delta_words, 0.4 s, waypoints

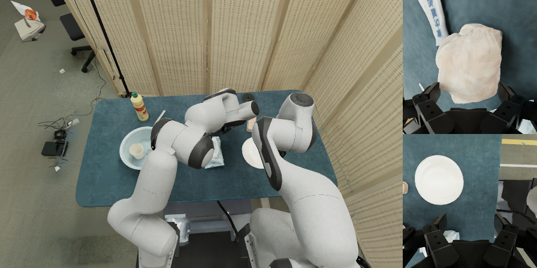R 300 835 424, 0 100 0, 7 0 -100, 70. L 72 1069 708, -54 80 27, 47 55 -69, 85. Camera 1141, 0 86 51, 100 0 0

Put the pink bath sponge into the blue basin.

R close 1 L right 4 down 7 away 7 tipaway 1 tipright 1 close 44
